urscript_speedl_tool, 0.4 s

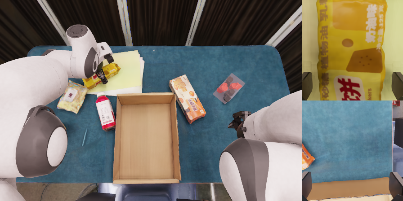R 254 565 64, 1 100 -2, -7 -2 -100, 85. L -243 839 423, 0 100 -1, 53 0 -85, 85. Camera 876, 1 94 33, 100 -1 0

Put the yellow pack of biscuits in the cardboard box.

speedl(in_tool([0.000, 0.000, 0.000, 0.00, 0.00, 0.00]), a=5) # right
rq_move(0) # right
speedl(in_tool([0.000, 0.000, -0.001, 0.00, 0.00, 0.00]), a=5) # left
rq_move(93) # left
